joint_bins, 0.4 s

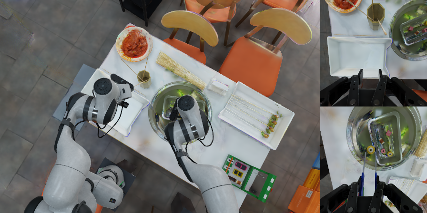R joints 9 24 32 -96 -25 105 -51, 522 42 227, 0 -26 -97, 99 16 -5, 40. L joints 6 -21 14 -140 6 119 15, 400 431 279, -1 0 -100, 0 -100 0, 45. Camera 352 144 1475, 12 8 -99, 52 -85 0

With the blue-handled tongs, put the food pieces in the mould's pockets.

141 112 121 107 91 82 141 109 128 128 128 128 128 128 128 129
